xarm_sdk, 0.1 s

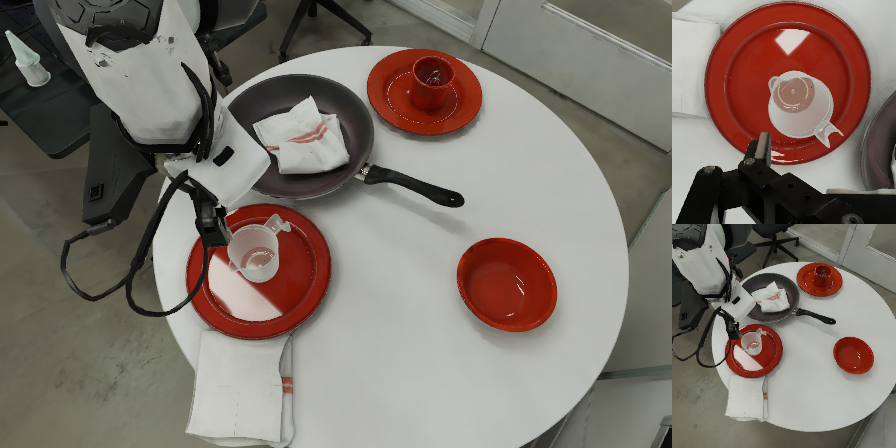R 621 -210 226, -7 6 -100, -76 65 9, 89. Camera 922 -329 741, -30 35 -89, 75 67 1
arm.set_servo_cartesian([620.9, -210.0, 225.6, 174.7, 0.0, -130.5])
arm.set_gripper_position(850)

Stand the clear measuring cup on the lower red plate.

finish()
